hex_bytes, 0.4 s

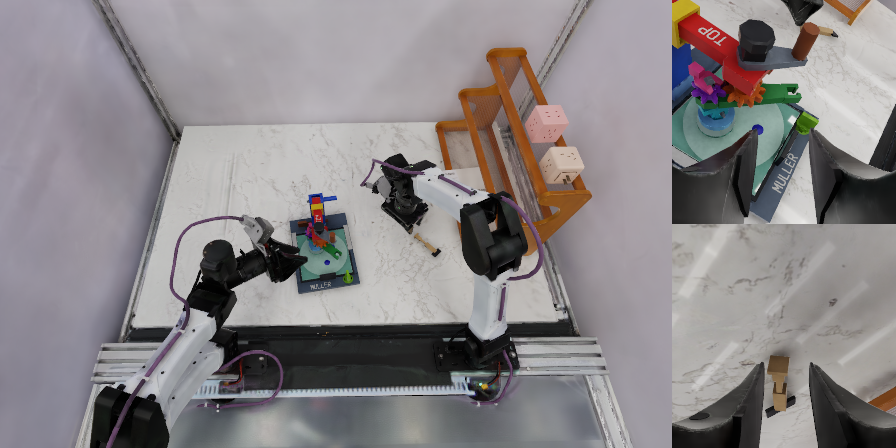R 205 913 521, 7 98 17, 71 -17 68, 31. L -100 794 377, 82 15 55, 56 -30 -77, 35. Camera 953, -1 87 50, 100 1 0

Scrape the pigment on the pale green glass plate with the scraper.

80F80280483770181BA2C7CE7C97BA7EC8387E894E
